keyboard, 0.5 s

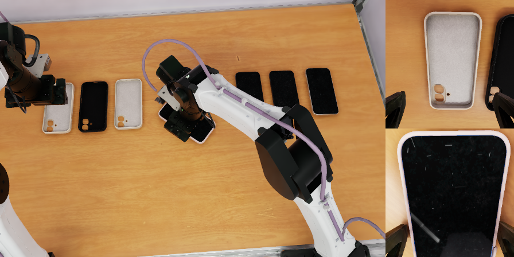R -17 801 320, -9 99 7, 58 -1 82, 89. L -382 738 352, -2 99 12, 100 2 6, 90. Camera 816, -1 94 35, 100 1 0

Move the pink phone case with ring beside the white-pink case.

R> a4 r40 w5 i4 j4 L> d28 r1 w11 q4 l1
